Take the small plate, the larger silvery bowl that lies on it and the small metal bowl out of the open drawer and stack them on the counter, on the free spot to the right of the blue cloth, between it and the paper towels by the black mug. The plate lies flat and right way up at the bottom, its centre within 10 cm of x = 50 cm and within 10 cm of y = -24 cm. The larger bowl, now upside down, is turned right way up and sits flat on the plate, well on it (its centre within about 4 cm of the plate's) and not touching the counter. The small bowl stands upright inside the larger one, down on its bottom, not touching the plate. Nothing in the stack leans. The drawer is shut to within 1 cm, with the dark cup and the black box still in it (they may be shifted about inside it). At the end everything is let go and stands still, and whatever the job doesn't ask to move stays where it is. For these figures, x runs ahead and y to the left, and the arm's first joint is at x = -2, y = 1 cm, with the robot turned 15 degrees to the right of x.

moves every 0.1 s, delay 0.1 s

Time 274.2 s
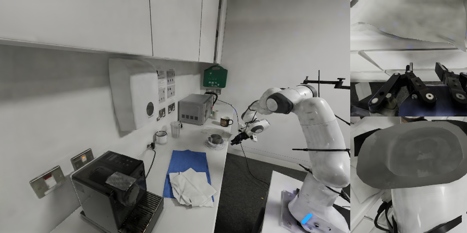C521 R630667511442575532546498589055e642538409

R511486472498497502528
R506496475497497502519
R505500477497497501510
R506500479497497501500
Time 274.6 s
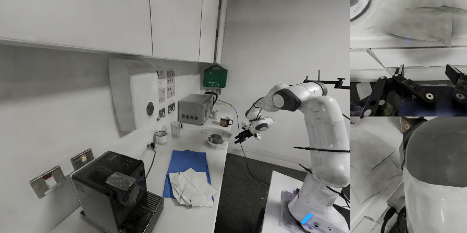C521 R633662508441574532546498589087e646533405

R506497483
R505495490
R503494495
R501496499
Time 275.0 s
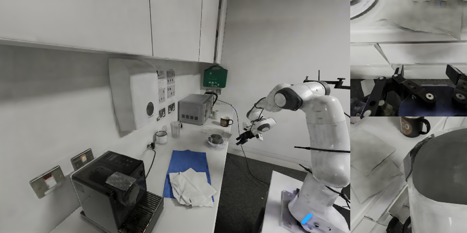C521 R634662504440575529544500590088e647532404

hold
R500501502
R500503502
R500503502
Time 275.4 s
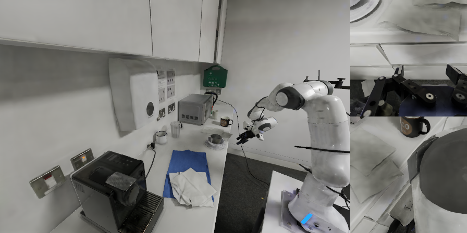C521 R634661503440574529544500590088e648531403

R500503502
R500503502
R500503502
R500503502
R500503502
R500503502
R500502502
R500501502
R500500503
R499500503
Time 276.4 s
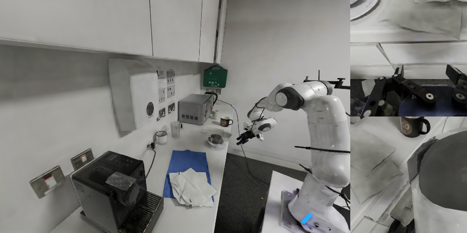C521 R634661503440574529544501590088e648531403

R499500502
hold
hold
hold
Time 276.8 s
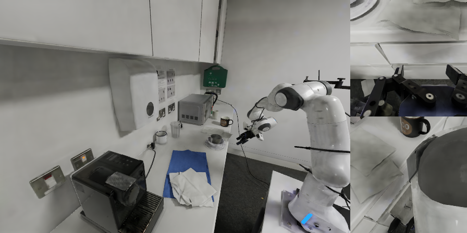C521 R634661503440575529544500590088e648532403

hold
hold
hold
hold
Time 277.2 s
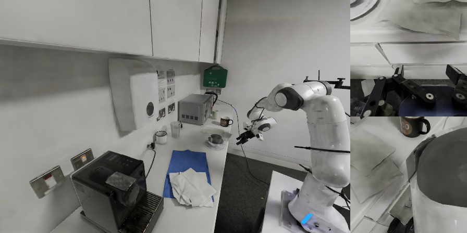C521 R634661503440575529544500590088e648532404

hold
hold
hold
hold
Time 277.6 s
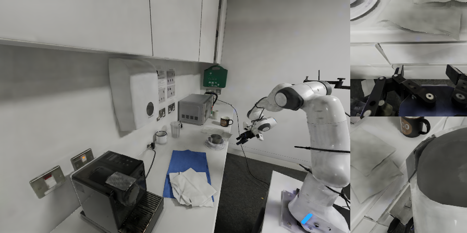C521 R634661503440575529544500590088e648532404

hold
hold
hold
hold
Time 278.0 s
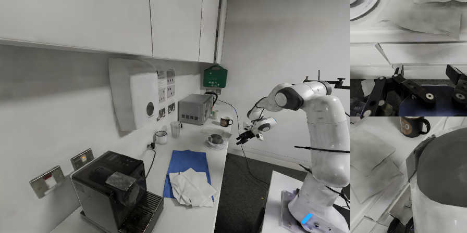C521 R634661503440575529544500590088e648532404

done
